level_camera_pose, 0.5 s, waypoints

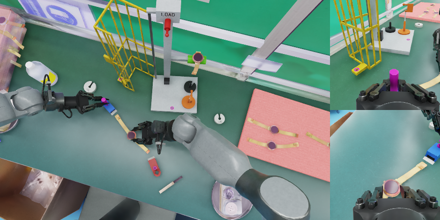R -137 976 128, -69 72 0, 0 0 100, 37. L -244 936 264, 84 52 17, 20 0 -98, 17. Camera 997, 0 97 24, 100 0 0
R466744282431572500500500600037 L439734316584552517520500402017

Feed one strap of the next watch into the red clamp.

R466744284431572497495500600000 L437738315583553517520500402000
